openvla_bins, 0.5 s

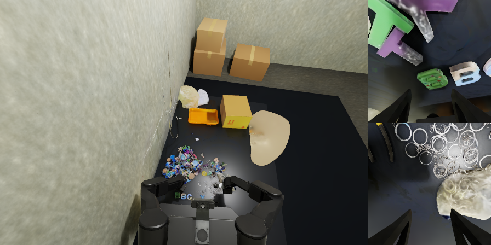R 339 544 1310, 8 63 77, 6 -78 62, 53. L -52 579 1359, -14 81 56, 89 36 -29, 52. Camera 1472, 0 -62 -79

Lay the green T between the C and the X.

128 128 128 128 128 128 136 132 116 138 137 179 180 136
